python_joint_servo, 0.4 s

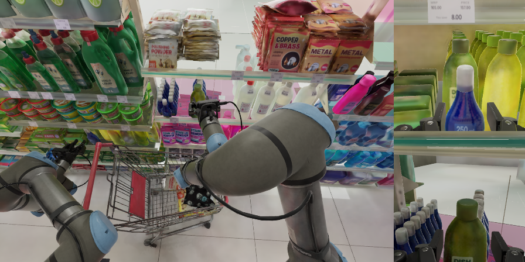R joints -53 -128 -115 51 68 4, 703 -73 -102, 96 23 -17, 23 -97 0, 56. L joints -34 -186 -66 50 32 18, 692 701 -509, 98 -7 -17, -7 -100 0, 50. Camera 73 -89 511, 59 3 -81, 5 -100 0
right.servo_j([-0.927, -2.236, -2.008, 0.892, 1.189, 0.078])
right.gripper.move(0.056)
left.servo_j([-0.587, -3.246, -1.149, 0.880, 0.560, 0.318])
left.gripper.move(0.050)

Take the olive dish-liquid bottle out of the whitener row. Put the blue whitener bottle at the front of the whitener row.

right.servo_j([-0.991, -2.337, -1.776, 0.765, 1.263, 0.061])
right.gripper.move(0.057)
left.servo_j([-0.697, -3.322, -0.895, 0.754, 0.663, 0.252])
left.gripper.move(0.051)
